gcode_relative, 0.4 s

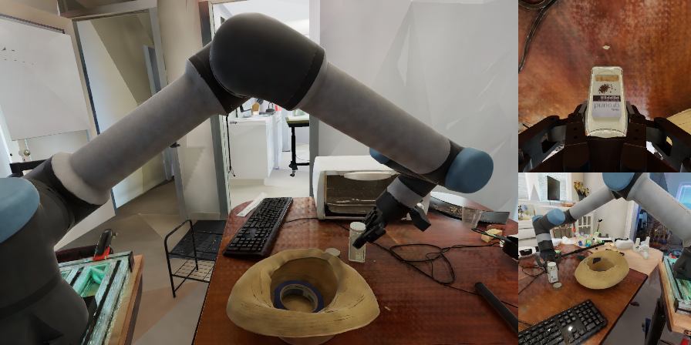R 680 180 66, -47 33 -82, -57 -82 0, 38. Camera 269 -379 455, 23 93 -28, 97 -25 -5

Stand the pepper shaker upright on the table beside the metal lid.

G91 G1 X0.6 Y0.7 Z0.7 A0.0 B0.0 C0.0 S6.6
